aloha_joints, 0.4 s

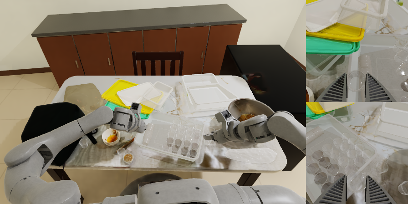R joints -114 -74 32 -134 106 -61 -31, 452 -273 129, 55 21 -81, 35 -94 0, 41. L joints 26 51 69 -119 -119 41 63, 566 64 104, 54 -20 -82, -35 -94 0, 42. Camera -112 41 914, 73 -5 -68, -9 -100 -3
[0.446, 0.896, 1.200, -2.069, -2.072, 0.724, 1.103, 0.35, -1.987, -1.292, 0.552, -2.333, 1.843, -1.066, -0.536, 0.34]

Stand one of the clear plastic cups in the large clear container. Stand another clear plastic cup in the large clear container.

[0.234, 0.706, 1.441, -1.928, -2.105, 0.559, 1.100, 0.33, -1.987, -1.292, 0.552, -2.333, 1.843, -1.066, -0.536, 0.34]
